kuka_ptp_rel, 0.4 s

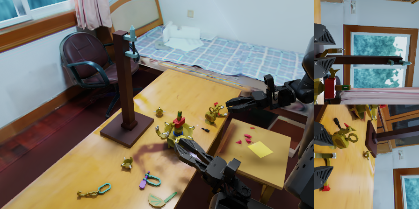R joints 9 -92 68 -105 -62 -60 -1, 341 -349 57, 81 50 -32, 49 -87 -11, 43. L joints -18 49 -79 -114 11 -25 71, 385 85 154, 98 -12 18, -13 -99 2, 25. Camera 149 592 760, 43 -66 -61, -84 -55 0

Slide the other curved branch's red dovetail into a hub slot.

R: PTP_REL {A1 -1.55, A2 1.61, A3 -1.63, A4 -0.19, A5 -0.23, A6 3.82, A7 0.01}
R: GRIP(29.3)
L: GRIP(26.1)
